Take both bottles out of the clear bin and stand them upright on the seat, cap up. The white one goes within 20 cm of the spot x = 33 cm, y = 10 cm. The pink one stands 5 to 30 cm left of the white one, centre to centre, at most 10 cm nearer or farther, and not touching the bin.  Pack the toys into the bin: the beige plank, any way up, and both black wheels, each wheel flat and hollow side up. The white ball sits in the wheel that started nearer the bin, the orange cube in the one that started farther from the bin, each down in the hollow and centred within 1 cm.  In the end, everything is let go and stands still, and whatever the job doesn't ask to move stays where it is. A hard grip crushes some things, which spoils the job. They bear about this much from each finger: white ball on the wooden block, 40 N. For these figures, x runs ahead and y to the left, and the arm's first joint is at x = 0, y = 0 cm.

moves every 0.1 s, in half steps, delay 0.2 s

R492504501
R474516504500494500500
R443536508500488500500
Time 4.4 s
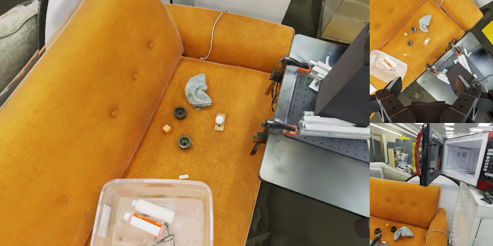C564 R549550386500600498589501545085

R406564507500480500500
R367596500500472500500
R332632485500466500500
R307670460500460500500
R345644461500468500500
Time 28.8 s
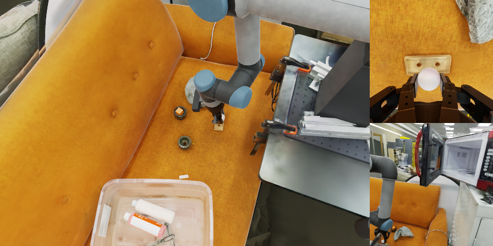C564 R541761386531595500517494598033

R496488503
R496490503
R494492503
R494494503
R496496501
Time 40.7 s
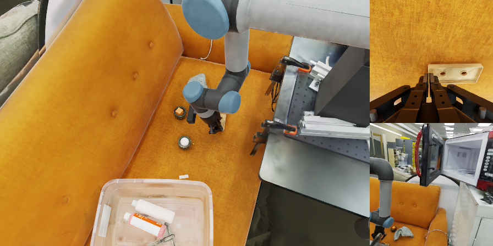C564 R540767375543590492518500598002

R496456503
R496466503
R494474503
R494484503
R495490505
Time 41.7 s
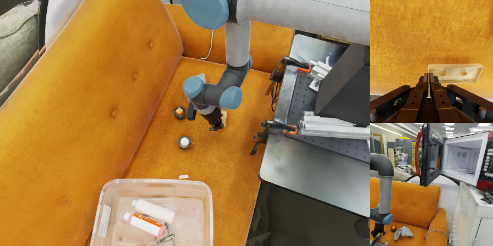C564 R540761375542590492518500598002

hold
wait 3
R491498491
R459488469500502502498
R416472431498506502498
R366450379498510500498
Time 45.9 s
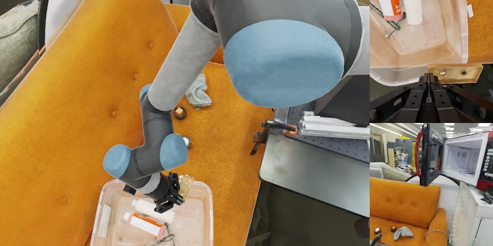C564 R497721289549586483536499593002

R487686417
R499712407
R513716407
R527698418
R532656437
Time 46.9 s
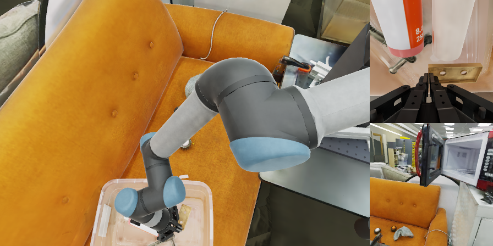C564 R496762272549586483536499593002

R509508495
R508506497
R506504497
hold
hold
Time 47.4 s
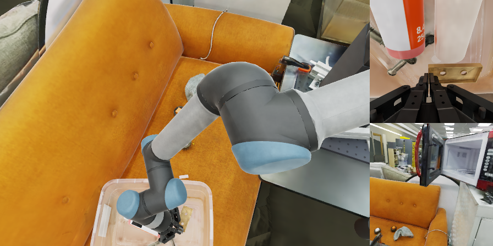C564 R498763272549585483536498593002

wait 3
R498506500499500496498
R498514500501500492498
R498518500501500492498
R498520502501500494498
R498516502
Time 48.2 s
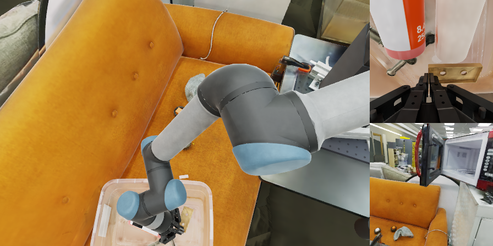C564 R498764271551584483535497593002

R498512502
R498508502
R498504502
R498502502500500500514
R498502502500500500514
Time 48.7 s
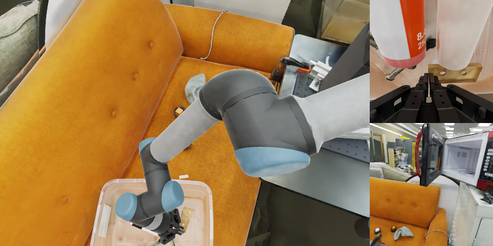C564 R498766271552584483535497593002

R498500502500500500514
R498500502500500500514
R500500502500500500506
hold
R500490502500500500537
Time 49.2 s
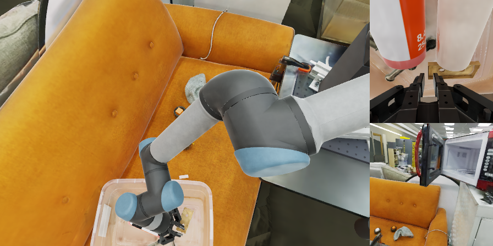C564 R498766272552584483535497594016

R500482500500500500537
R500472500500500500537
R496464499500500500537
R496458499500500500526
R494456499500500500511
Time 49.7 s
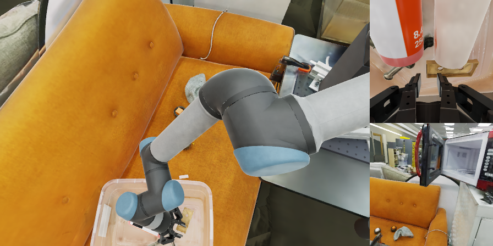C564 R498764272553583483535496594047

R494454499
R494452497
R494452497
R494452497
R494452497
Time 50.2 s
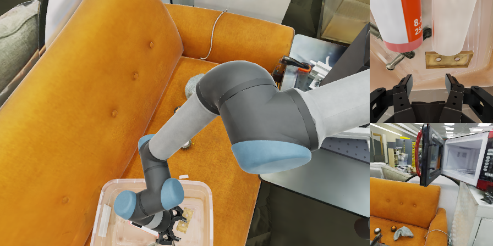C564 R499759272553583483535496593052

R494452497
R494462497
R494472497
R494480497
R494486497
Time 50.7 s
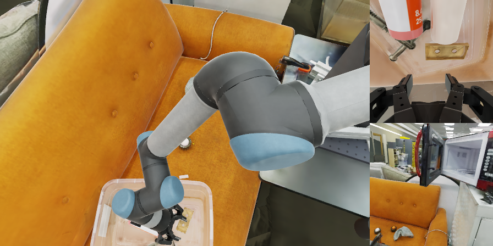C564 R499753272553583483535496593052

R494490497
R496494499
hold
hold
hold
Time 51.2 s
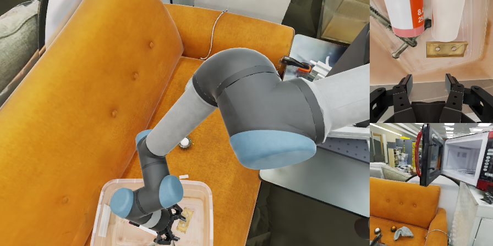C564 R498751272553583483535496594052

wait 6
R502504500
R486508502503500506500
R447518507507500523500
R393526513516500544500
R345528517523502561500
R323520518524506569500
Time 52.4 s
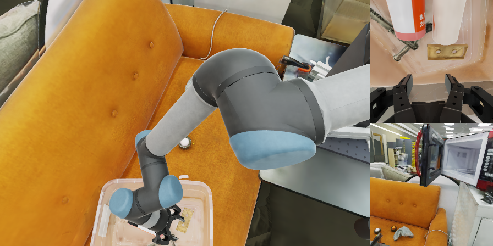C564 R494753272548586485535497593052

R341512516521506564500
R384504510514506546500
R430500506510504529500
R464498503504502516500
R484500500503500508500
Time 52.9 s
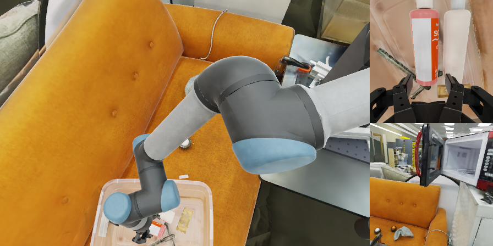C564 R471755275519598494539498592052

R494500499
hold
hold
hold
hold
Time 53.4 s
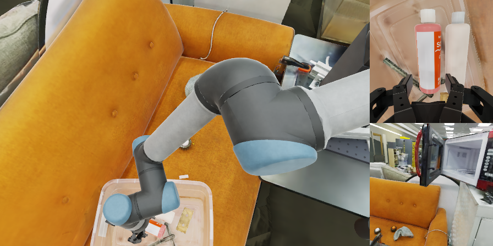C564 R470755275516599495539498592052

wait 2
R502506502496500501500
R505514503492498501500
R505522503492498501500
R505530503494498501500
R503534504
R501536504
R499538504
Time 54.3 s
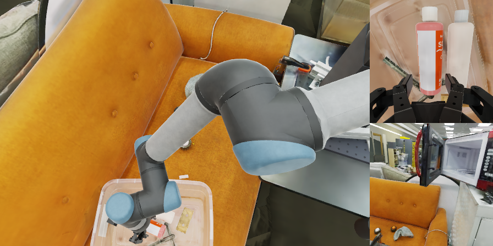C564 R470758275516598493538501593052

R499538504
R499538504
R499538504
R499532504
R499528504
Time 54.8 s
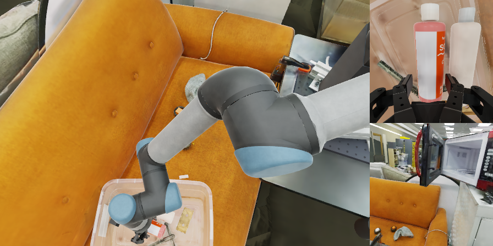C564 R470764274515599492537501593052

R499520504
R499514504
R499508504500502498473
R499504504500502498473
R499502504500502498473
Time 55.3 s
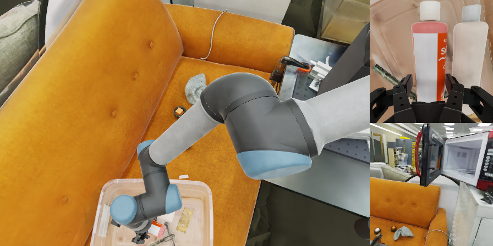C564 R470767274515599492537501593052

R499502504
R499500504500500500481
R499502504500500500482
R501502504500500500482
hold
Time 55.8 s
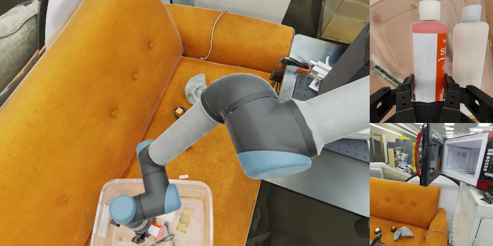C564 R470767275516598492538501593043

R500492502
R500482502
R500472502
R500464500
R496458499
R494454499
R492452499
R492450499
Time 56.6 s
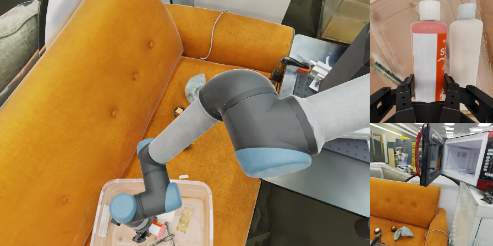C564 R471764275517598492538501593043

R492460497
R492468497
R492478497
R492484497
R492486497
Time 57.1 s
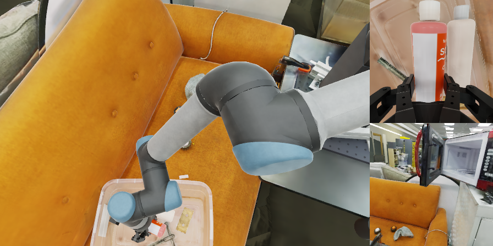C564 R471759275517598492538501593043

R492488497
R492490497
R494492499
R496496499
hold
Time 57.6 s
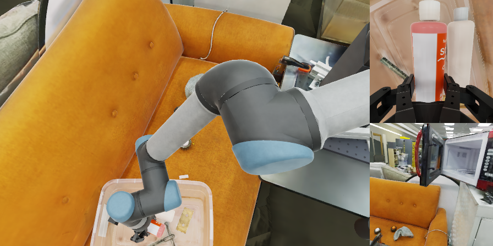C564 R470758275516598492538501593043

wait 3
R501494504500504498490
R498472514501516492490
R494440533502534484490
R495400553504556473490
R498360575509578462490
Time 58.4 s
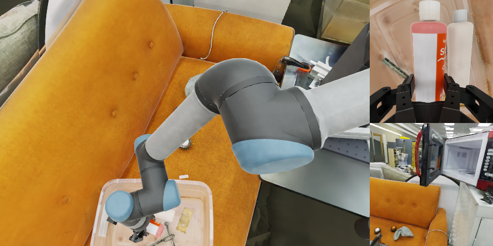C564 R470755276518598491543500590043

R507322592512596454490
R518292604517608447490
R533274610520616443490
R530320587516590453490
R542318583518588453490
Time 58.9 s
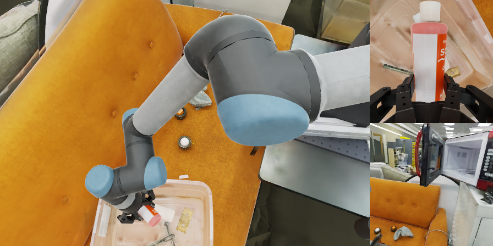C564 R470729289535593485578481560043

R549322578520584453490
R557324575520582453490
R558338567520574455490
R550372552515558464490
R535414536511540474490
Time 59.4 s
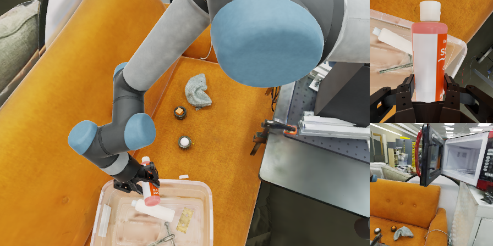C564 R476705300546585477588459523043

R521450521506524485490
R512474511503512492490
R507488505501506496490
R505494503
R502496502
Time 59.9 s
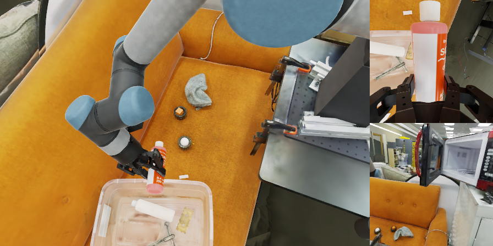C564 R480694304551581472586449507043

hold
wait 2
R502504502500502500490
R505514507503508495490
R513530518507518489490
R522548529509532481490
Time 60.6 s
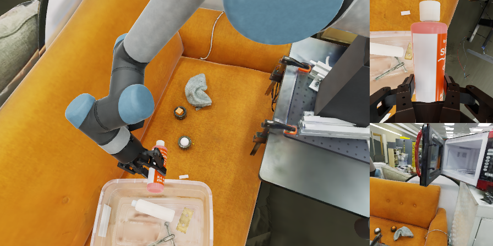C564 R481694305551581472585448506043

R534570542514544470490
R548590552517558461490
R559606561521568451490
R572620567526578442490
R582628569529584433490
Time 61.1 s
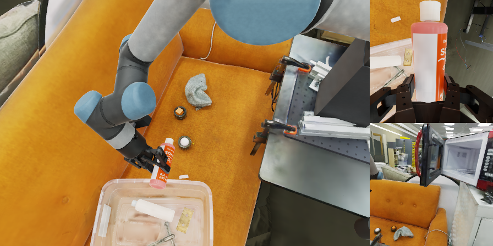C564 R485702310555576466577437485043

R594636570534590425490
R604638566535594418490
R614640563538594412490
R621638556538594406490
R626634549539594400490
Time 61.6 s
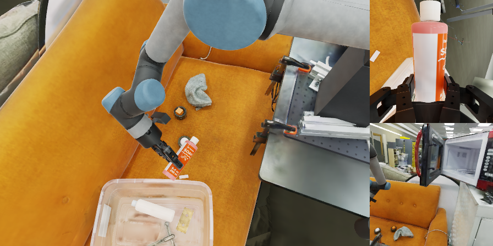C564 R498721321561561450533422446043

R630628539536590396490
R631620528536586394490
R630612518532582395490
R625602511530576395490
R619592502526568397490
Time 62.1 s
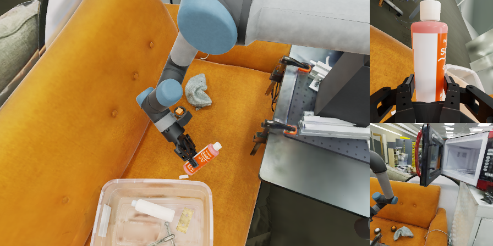C564 R518741328558538428458439433043

R610582495523560402490
R602570490518552411490
R589560486515546419490
R577550485511538432490
R563540485508530444490
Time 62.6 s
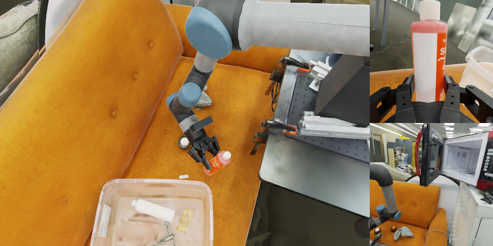C564 R532751328549523416420474446043

R547530488504520459490
R531520490502512473490
R519514491502506484490
R513510494501504492490
R509508495
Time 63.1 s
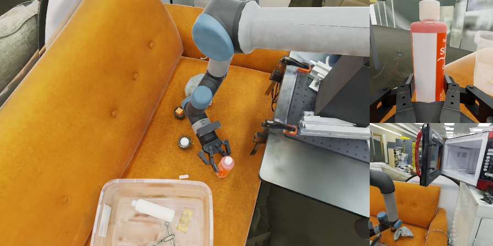C564 R539755327542515411410496457043

R508506497
R508506497
R506504497
R504502497
hold
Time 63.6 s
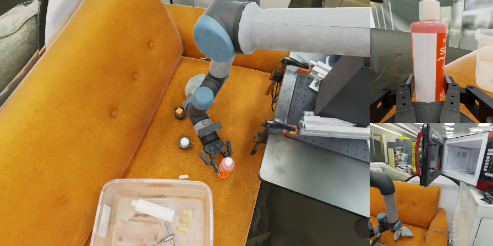C564 R540756326542514410409498458043

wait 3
R498506502
R497512505
R497516505
R496518503
R498516502
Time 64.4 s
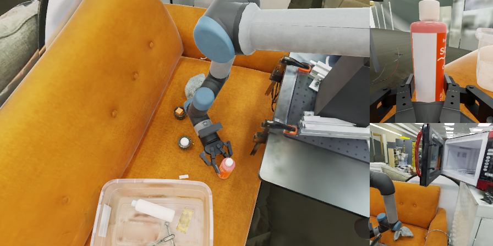C564 R540757326542514410409498458043

R498512502
R500508502
R500504502
R500502502500500500537
R500502502500500500537
